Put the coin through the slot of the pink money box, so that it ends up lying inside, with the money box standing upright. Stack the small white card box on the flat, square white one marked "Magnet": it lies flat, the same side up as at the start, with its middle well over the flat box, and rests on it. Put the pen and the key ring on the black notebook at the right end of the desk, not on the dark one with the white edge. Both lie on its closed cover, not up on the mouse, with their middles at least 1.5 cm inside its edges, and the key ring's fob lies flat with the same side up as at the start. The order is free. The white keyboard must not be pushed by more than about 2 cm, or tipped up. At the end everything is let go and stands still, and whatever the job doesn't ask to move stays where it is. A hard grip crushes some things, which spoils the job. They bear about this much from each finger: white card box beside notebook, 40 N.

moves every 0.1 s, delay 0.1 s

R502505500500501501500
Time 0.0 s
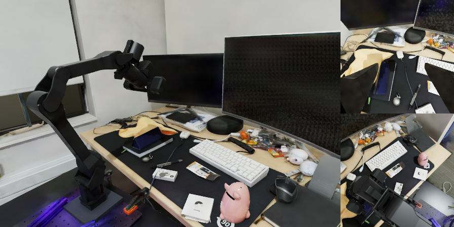C520 R482554465546561565581502441086

R508519498499505502500
R515538495497510505500
R519554491496515506500
R521567484495519507500
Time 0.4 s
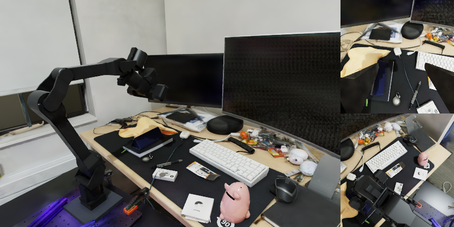C520 R487568463550566557573504431086

R518575477495520507500
R514577469495521507500
R508574464495521507500
R503566462495520506500
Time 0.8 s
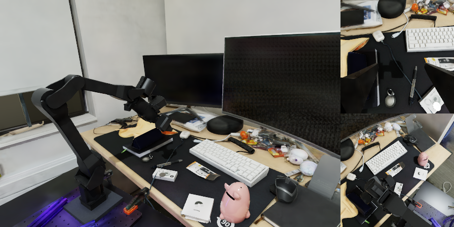C520 R492598452556574536550504413086

R499554464496517504500
R497541471497513502500
R496525482498508501500
R498509492500503500500
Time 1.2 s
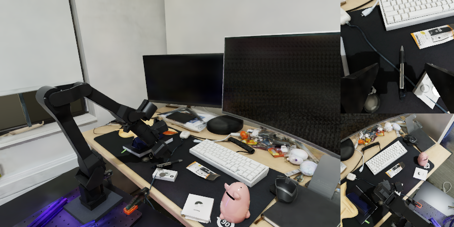C520 R491615440559578521532502405086

hold
hold
hold
hold
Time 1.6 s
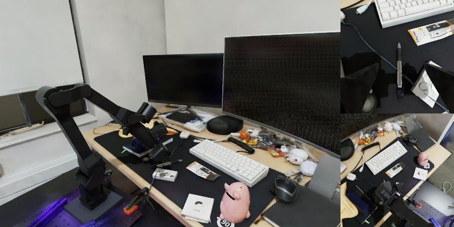C520 R491615440559578521531502405086

R501502501500500500460
R500504501500500501460
R500505501500500500460
R500507500500500500480
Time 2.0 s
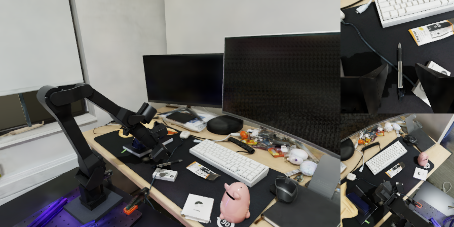C520 R491617440559578521532502405029

R501508500
R501508500
R500507501
R500508501
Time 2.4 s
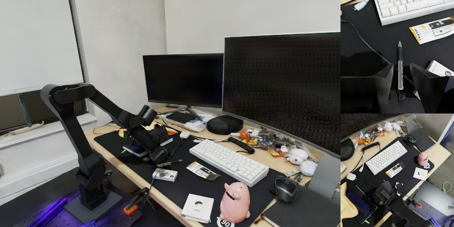C520 R491619440559578521532502405031

R500507501
R500506500
R500505500
R500505500
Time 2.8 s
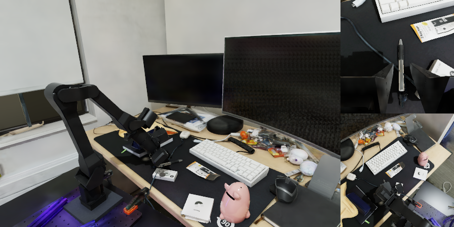C520 R491622440559578521532502405031

R501505500
R500505500
R500505499
R500505499
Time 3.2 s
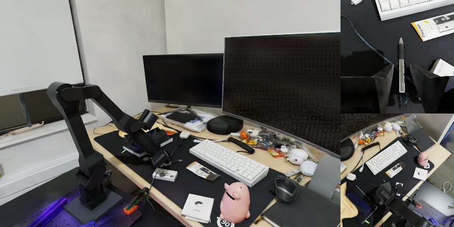C520 R491623441559578521532502405031

R500505500
R500505500
R500505500
R500504500
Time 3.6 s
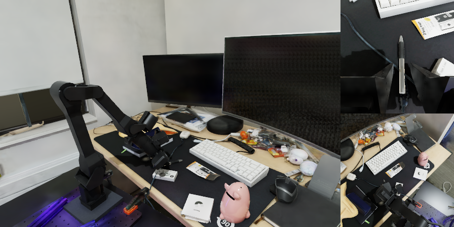C520 R491625441559578521532502405031

R500503499
R500502499
hold
hold
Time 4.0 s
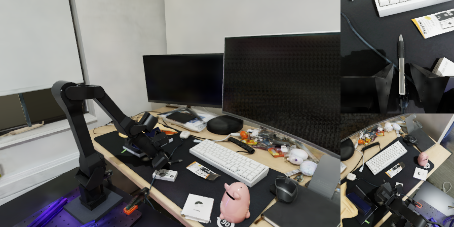C520 R491626440559578521532502405031

hold
R500500499500500500495
R500500499500500500495
R500500501500500500490
R500500500500500500490
R500499500500500500490
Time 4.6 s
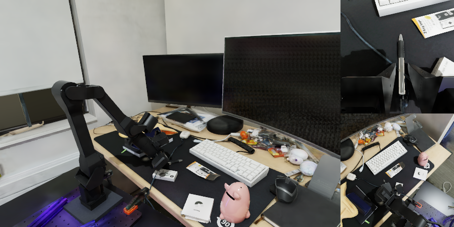C520 R491626440559578521532502405010

R500499500500500500494
R500500500500500500494
R500500500500500500495
R500500500500500500495
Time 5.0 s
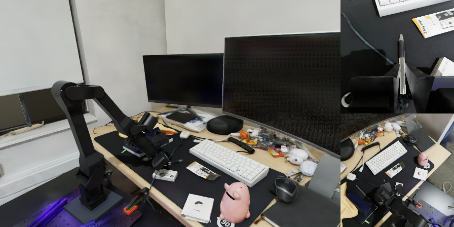C520 R491626440559578521532502405008

R500500500500500500495
R500500500500500500495
R500494500500500500505
R500488500
R500485500
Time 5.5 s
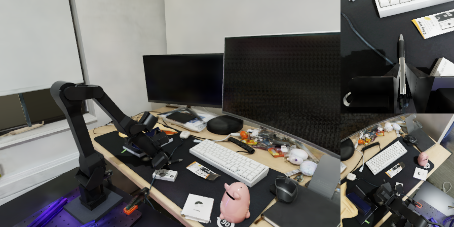C520 R491624440559578521532502405008

R500486500
R500485500
R500486500
R500492500
